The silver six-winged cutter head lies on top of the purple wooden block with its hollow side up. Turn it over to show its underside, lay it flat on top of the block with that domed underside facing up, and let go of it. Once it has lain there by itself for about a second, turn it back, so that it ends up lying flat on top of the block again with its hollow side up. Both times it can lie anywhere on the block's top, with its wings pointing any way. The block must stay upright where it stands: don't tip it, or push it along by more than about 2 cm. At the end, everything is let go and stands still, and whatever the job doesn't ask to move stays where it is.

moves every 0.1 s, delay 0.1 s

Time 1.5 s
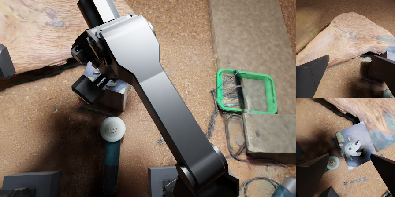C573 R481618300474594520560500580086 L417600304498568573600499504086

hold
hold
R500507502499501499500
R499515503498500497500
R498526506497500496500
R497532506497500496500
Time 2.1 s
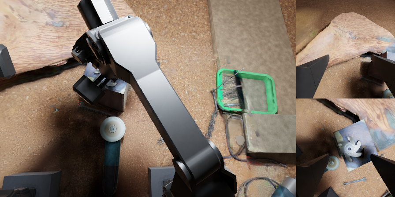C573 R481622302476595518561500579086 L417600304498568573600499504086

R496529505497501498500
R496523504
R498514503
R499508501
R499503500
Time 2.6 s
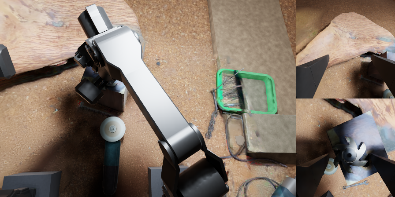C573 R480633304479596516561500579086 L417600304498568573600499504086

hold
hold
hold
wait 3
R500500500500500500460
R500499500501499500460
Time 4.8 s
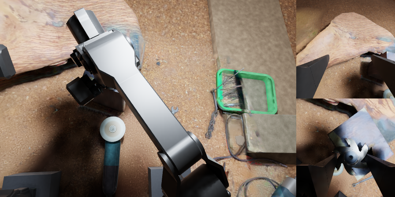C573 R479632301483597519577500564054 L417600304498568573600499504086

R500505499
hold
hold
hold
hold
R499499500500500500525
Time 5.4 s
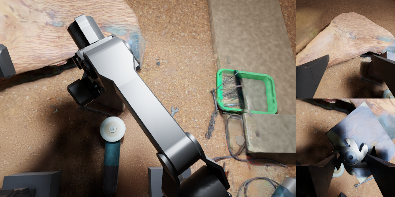C573 R479634301484597520579500562054 L417600304498568573600499504086

R500500500500500500525
R500500500500501500518
hold
hold
hold
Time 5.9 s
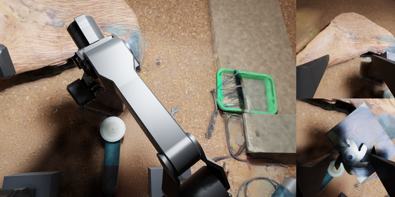C573 R479634301484597520579500562078 L417600304498568573600499504086

hold
R501490498501499500500
R503480496
R504466490510487501500
R503459485519476502500
R501468484528467500500
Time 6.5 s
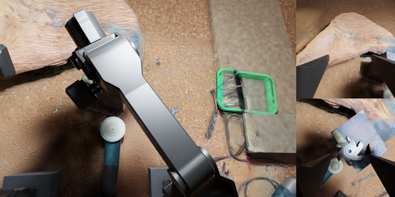C573 R480624298480594527572495570078 L417600304498568573600499504086

R499482486533465497500
R499493487536467493500
R499496486538469490500
R499501486539473486500
R499505486540475484500
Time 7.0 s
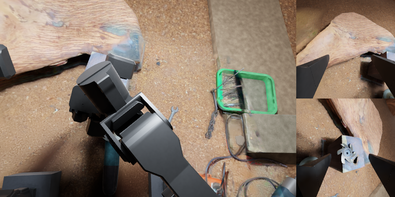C573 R479616291462570561522443579078 L417600304498568573600499504086

R500508487537481483500
R501510487535485483500
R501508491525490487500
R501506494516494491500
R500502497507498496500
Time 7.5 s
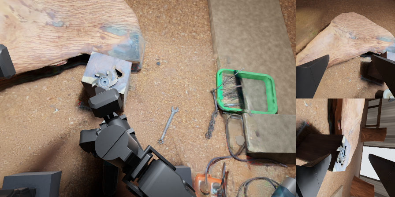C573 R479619285456540580483409537078 L417600304498568573600499504086

hold
hold
hold
R500505503503497502460
R499511505507494505460
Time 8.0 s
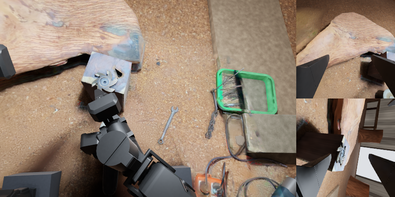C573 R479620285456537582481407532071 L417600304498568573600499504086

R497519509512491508476
R495523512515489509500
R493521515516491510508
R491518516515493511500
R491512515511496508500
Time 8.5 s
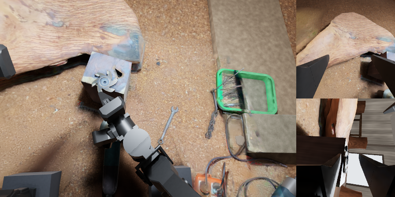C573 R476629291441512580492401509037 L417600304498568573600499504086

R492506512507498505500
R493504508503499502500
R496501505
R498500502
hold
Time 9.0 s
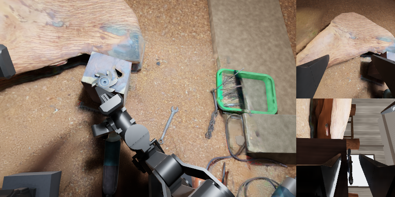C573 R473631295438500579499400500037 L417600304498568573600499504086

hold
hold
R500501499500500500463
R500501498500500500463
R500500499500500500478
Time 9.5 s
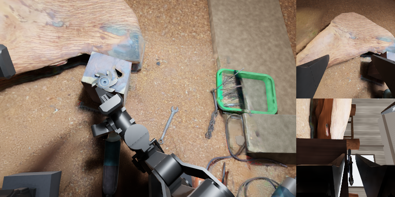C573 R473631295438501578499400500014 L417600304498568573600499504086

R500500499500500500495
R501499500500501500495
R500497500500500500495
R500492500
R500487500
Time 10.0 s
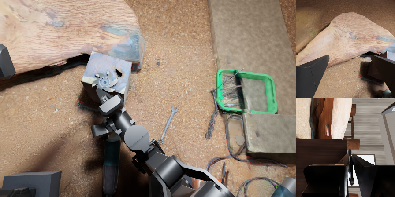C573 R473631295438501579499400500006 L417600304498568573600499504086

R501479501496501505495
R502471501493501510495
R504469502484502521495
R507469503478503530495
R512473505472505539495
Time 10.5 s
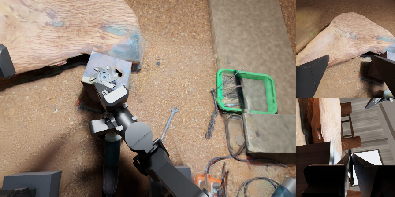C573 R474619295439501579519403516006 L417600304498568573600499504086

R515476507469506544495
R518483508468507549495
R519487509468508550495
R520492509470509551495
R520494509471509552495
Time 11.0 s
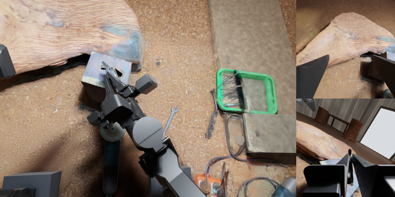C573 R483610300449502586580465549006 L417600304498568573600499504086

R521499509473508553495
R521502509474508554495
R519506508477508554495
R517510507478508553495
R515516506480506551495
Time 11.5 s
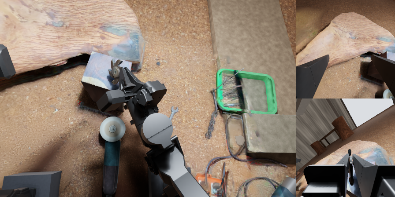C573 R494612304460502592571563529005 L417600304498568573600499504086

R513519506481506550495
R510522504485504543495
R507523503488503536495
R504523502493502523495
R501524500496501513495
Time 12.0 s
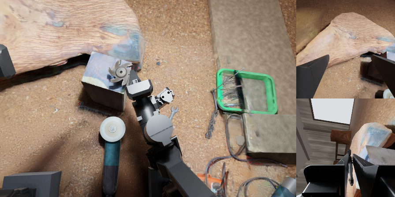C573 R499623307467502594509600501005 L417600304498568573600499504086

R500519500498500505495
R500514500
R500510500
R500508499
R500506500
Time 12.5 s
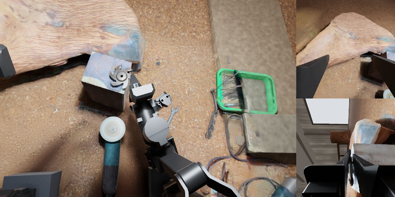C573 R499631307467502594501600498005 L417600304498568573600499504086

R500504500
hold
hold
hold
hold
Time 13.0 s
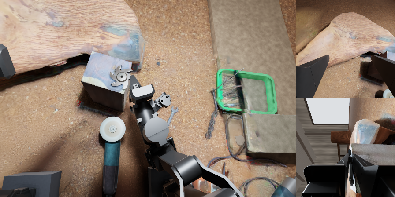C573 R499632307467502594501600499005 L417600304498568573600499504086

hold
R500501500500500500529
R500501500500500500529
R499500500500500500524
hold
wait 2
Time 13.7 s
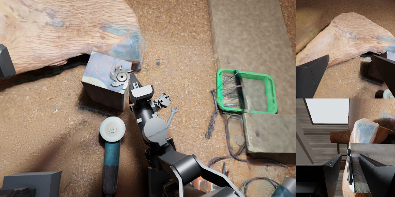C573 R499632307467502594501600498035 L417600304498568573600499504086

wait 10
R500500500500500500466
R500500500500500500466
R500500500500500500481
R500501500500500500495
R501501499500500500495
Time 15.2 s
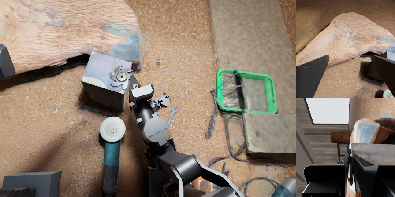C573 R499632307467502594501600499005 L417600304498568573600499504086

R500501500500500500495
hold
hold
R501499500
R500497500
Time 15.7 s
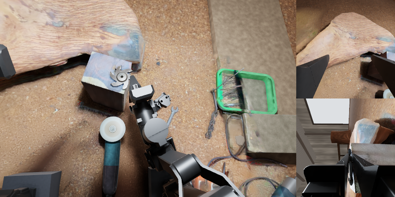C573 R499632307467502594501600499005 L417600304498568573600499504086

R500492500
R500487500
R499478500502499495495
R498471500504499489495
R496468499509497475495
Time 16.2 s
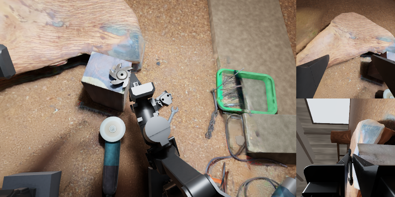C573 R499626307467502594506600499005 L417600304498568573600499504086

R492469497513495465495
R488472495518492455495
R486475493521490450495
R484482492525489447495
R483486491527488448495
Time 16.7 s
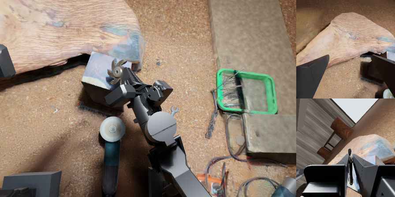C573 R494613305457503590567569529005 L417600304498568573600499504086

R482492490529487449495
R481495490531487449495
R482500489534487450495
R482501489536487452495
R484507490536488455495
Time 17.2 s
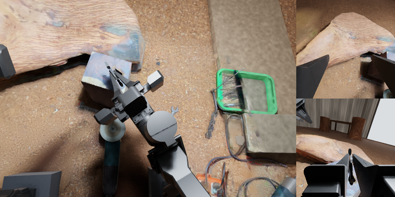C573 R485610299440502580576472559005 L417600304498568573600499504086

R485509491538489457495
R487515491538490460495
R489519491537491462495
R492522494532494468495
R494522495528495474495
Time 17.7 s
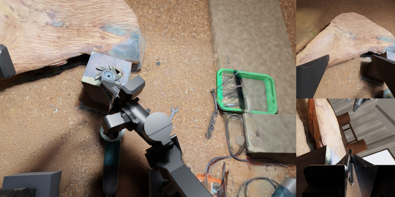C573 R478617294428502569520405524005 L417600304498568573600499504086

R497523497519497484495
R499523499511499490495
R500517500505500497495
R500513501
R500509500
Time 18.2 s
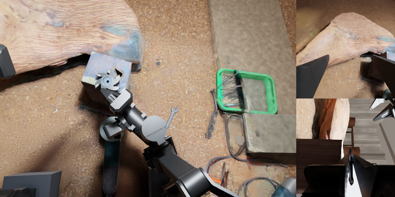C573 R477628293426502567498400501005 L417600304498568573600499504086

R499508500
R500505500
R500503500
hold
hold
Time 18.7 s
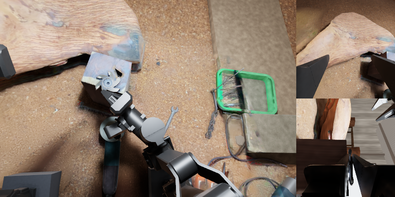C573 R477631293425501567499400501005 L417600304498568573600499504086

hold
hold
R500500500500500500540
R500500500500500500540
R500499500500500500540
R500500500500500500526
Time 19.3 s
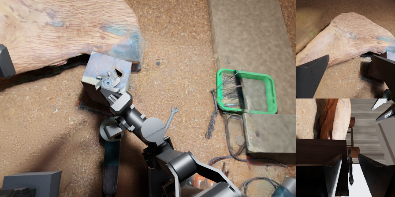C573 R476631293425501567499400500044 L417600304498568573600499504086

R500501500500500500507
hold
hold
hold
hold
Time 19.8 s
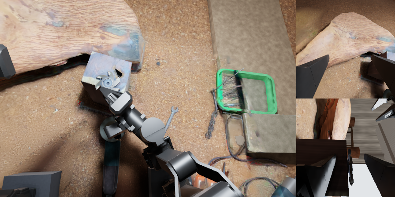C573 R476631293425501567499400500059 L417600304498568573600499504086

hold
R504499496499500499500
R508499493
R515496487497500496500
R520492482495500495500
R520488481493501493500
R518480483493502492500
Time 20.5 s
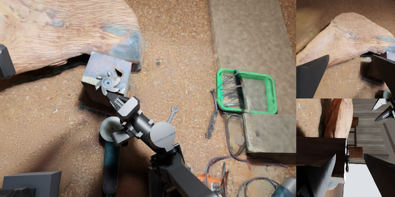C573 R483629288426509567494400506059 L417600304498568573600499504086

R512480489495501494500
R507486493497501496500
R503492497
R501497499
hold
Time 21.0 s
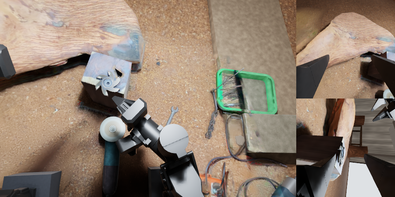C573 R487622283428519567486402512059 L417600304498568573600499504086

hold
hold
hold
hold
hold
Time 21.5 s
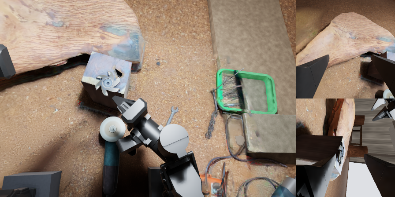C573 R487622284428518567486402512059 L417600304498568573600499504086

hold
hold
hold
hold
hold
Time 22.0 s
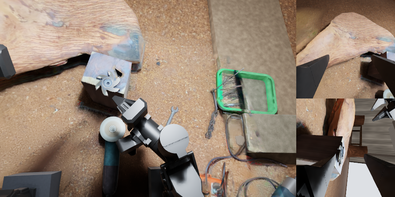C573 R487622284428518567486402512059 L417600304498568573600499504086

hold
hold
hold
hold
hold
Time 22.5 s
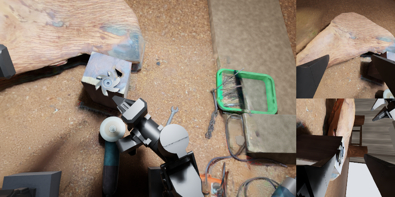C573 R487622284428518567486402512059 L417600304498568573600499504086

done
